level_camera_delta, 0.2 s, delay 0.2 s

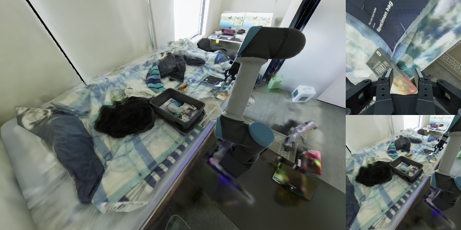R 464 628 925, -36 88 -31, 93 34 -10, 37. Camera 769, -3 76 65, 100 4 0

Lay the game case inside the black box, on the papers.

R523506439515484533501
